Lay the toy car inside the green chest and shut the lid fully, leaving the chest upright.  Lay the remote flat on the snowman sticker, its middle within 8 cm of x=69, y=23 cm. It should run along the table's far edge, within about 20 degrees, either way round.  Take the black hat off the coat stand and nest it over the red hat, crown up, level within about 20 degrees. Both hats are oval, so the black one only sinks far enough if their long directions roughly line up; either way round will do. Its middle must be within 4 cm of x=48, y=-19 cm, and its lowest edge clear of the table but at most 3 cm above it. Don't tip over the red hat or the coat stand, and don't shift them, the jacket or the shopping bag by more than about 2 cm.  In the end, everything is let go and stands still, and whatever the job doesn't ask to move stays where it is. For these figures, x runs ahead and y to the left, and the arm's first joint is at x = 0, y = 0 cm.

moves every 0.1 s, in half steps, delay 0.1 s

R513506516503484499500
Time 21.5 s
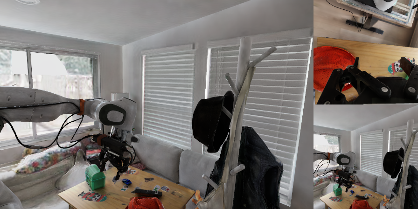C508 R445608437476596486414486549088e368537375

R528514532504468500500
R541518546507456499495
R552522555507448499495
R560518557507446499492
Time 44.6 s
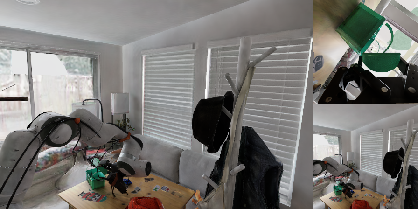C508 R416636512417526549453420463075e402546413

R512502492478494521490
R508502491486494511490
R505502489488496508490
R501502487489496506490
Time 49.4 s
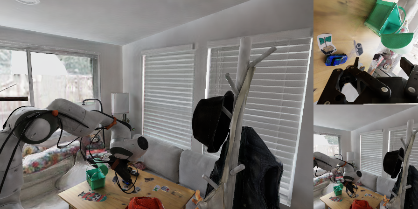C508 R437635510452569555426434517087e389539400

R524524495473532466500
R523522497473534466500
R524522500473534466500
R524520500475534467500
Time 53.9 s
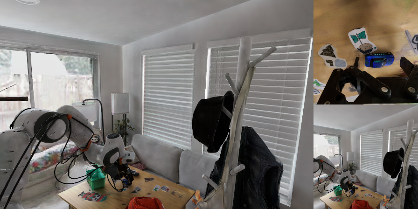C508 R454660517516594529429491570087e391542411

R505500509
R503502508
R502502505
R501502503
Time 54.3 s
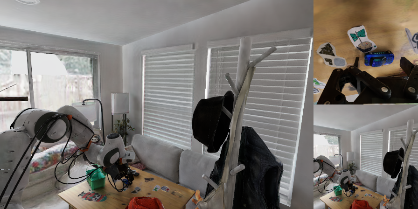C508 R454660518517594530429490570087e392542411

hold
hold
hold
hold
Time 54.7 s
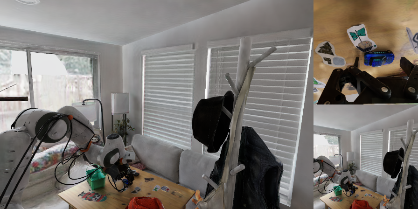C508 R454660518517593531428490569087e392543412

R498502499500500500460
R500502500500500500460
R500502500500500500460
R498502499500500500460
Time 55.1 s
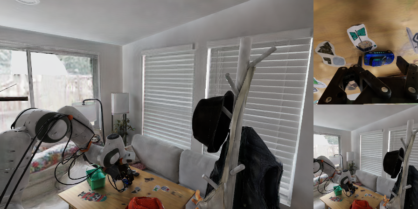C508 R454660518517593531428490569071e392543412

R498502499500500500460
R499502497499500502460
R491460485500500500460
R482418472500500500460
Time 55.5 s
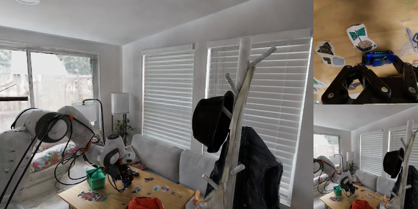C508 R454660518517593531428491569063e391542411

R462378466501504498490
R445352461501506498490
R425344461502510496490
R414348458501512494490
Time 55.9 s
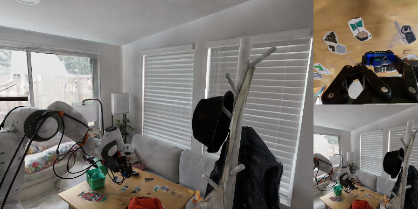C508 R452645518519593532428491569063e385539404

R401364457501512492490
R397376455500514489490
R386396452500514489490
R378410449498516488490
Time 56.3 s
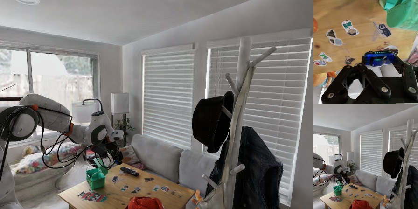C508 R438624516524591534430492571063e373536391

R383436449498516488490
R393456451500514489490
R403472451500514491490
R440486458499512493490
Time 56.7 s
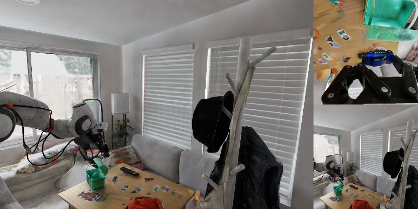C508 R420614513529590534432494574063e363537380

R441498461500512491490
R435510463500512491490
R420518463498514490490
R420534463498514488490
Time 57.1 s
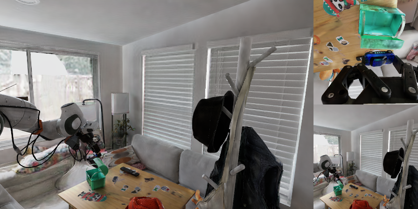C508 R410613511532589534434495575063e358538375

R427548462499514487490
R436560461501514487490
R452570470503512488490
R468570479503512488490
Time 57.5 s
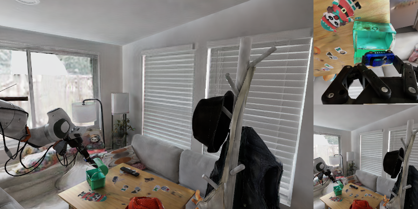C508 R396621508536588532437498578063e353540373

R480566485503512488490
R494552489504510491490
R511538500503508493490
R525528507502508495490
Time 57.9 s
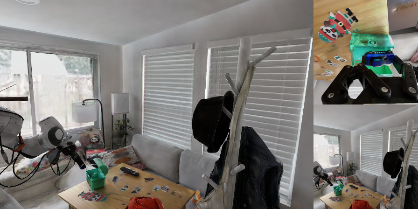C508 R391630506540586531439499579063e350540373

R532522512502506496490
R531520514502506496490
R527518514
R523516512
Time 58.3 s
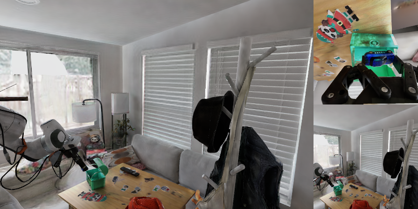C508 R394634507541586531440500580063e351540376

R520514513
R520512513
R517508512
R513504510
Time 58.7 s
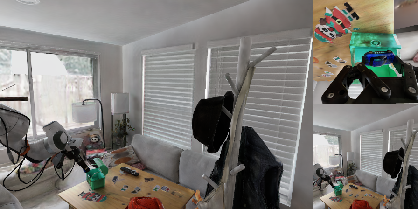C508 R396636509541585531440500580063e351539379

R509500508
R508498508
R506496507
R505498504
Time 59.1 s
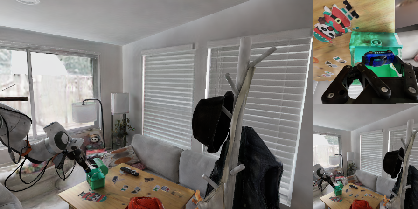C508 R397636509542585531441500581063e352539380

R504498502
hold
hold
hold
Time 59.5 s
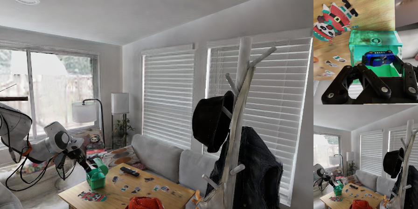C508 R397636510543585531442500581063e351539382

hold
R514524508
R530548517500502500490
R532554521
R536568527500504504490
R538574532500504504490
